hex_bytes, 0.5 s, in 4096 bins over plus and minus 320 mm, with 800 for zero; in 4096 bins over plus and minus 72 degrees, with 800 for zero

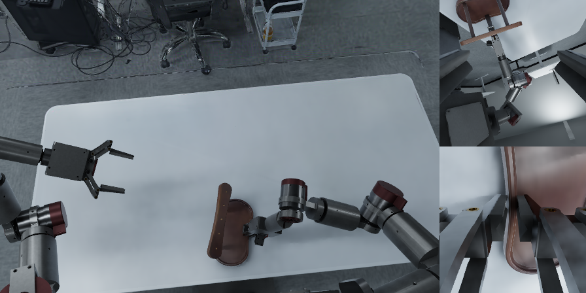R 81 1209 207, -26 96 4, -95 -26 16, 11. L -263 836 302, 82 57 -1, 24 -32 92, 82. Camera 1239, -2 91 42, 100 2 0

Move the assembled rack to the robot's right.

78C7F180C8137CA899FFF80080080080080080000B
